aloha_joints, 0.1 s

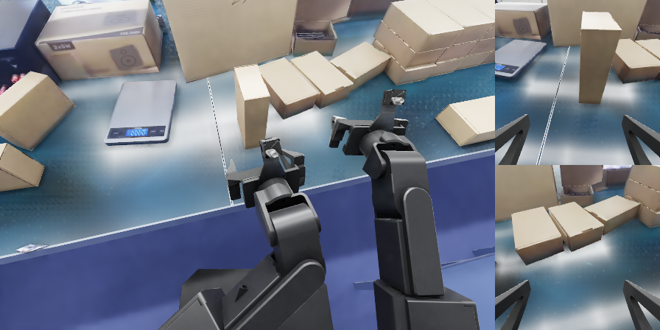R joints 2 4 -2 -112 -6 -1 42, 556 -225 128, 93 1 -37, 0 -100 -3, 99. L joints -3 9 -53 101 -41 62 -56, 452 5 132, 90 26 -35, 28 -96 0, 99. Torso joints 60. Base. Camera 217 24 517, 50 0 -87, 0 -100 0
[-0.048, 0.162, -0.918, 1.757, -0.714, 1.076, -0.984, 0.99, 0.032, 0.073, -0.028, -1.960, -0.109, -0.015, 0.736, 0.99, 0.060, 0.000, 0.000, 0.000]

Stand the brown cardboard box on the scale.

[-0.047, 0.162, -0.917, 1.757, -0.714, 1.076, -0.985, 0.99, 0.032, 0.073, -0.028, -1.960, -0.109, -0.015, 0.736, 0.99, 0.060, 0.010, 0.002, -0.007]
